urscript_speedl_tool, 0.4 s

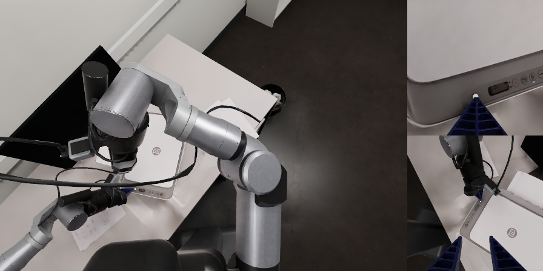R -301 506 95, -55 80 -26, -36 6 93, 36. L -456 900 35, 37 86 34, 88 -21 -43, 0. Camera 1062, -12 95 30, 99 12 0

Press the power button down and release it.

speedl(in_tool([0.000, 0.000, 0.000, 0.00, 0.00, 0.00]), a=5) # right
rq_move(167) # right
speedl(in_tool([-0.002, 0.001, 0.017, 0.00, 0.00, 0.00]), a=5) # left
rq_move(255) # left
